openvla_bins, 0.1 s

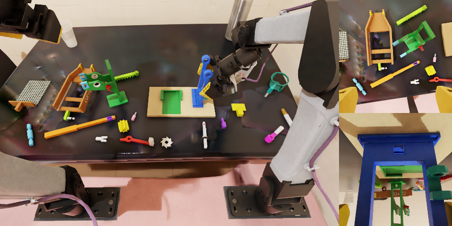R 114 -105 628, -70 40 60, -2 82 -57, 92. L -282 -164 384, 3 14 99, 99 14 -5, 73. Camera 547, 0 -57 -82

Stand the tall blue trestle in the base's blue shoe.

130 128 126 127 127 127 254 132 126 139 128 140 147 198
